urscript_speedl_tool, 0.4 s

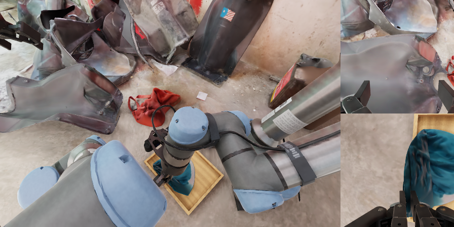R 5 605 139, -14 98 -13, 69 19 70, 9. L -427 330 455, -2 89 46, 100 0 3, 87. Camera 755, 2 83 55, 100 -2 0

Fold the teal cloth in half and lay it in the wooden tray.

speedl(in_tool([0.000, -0.010, 0.002, 0.00, 0.00, 0.00]), a=5) # right
rq_move(255) # right
speedl(in_tool([0.000, 0.000, 0.000, 0.00, 0.00, 0.00]), a=5) # left
rq_move(1) # left
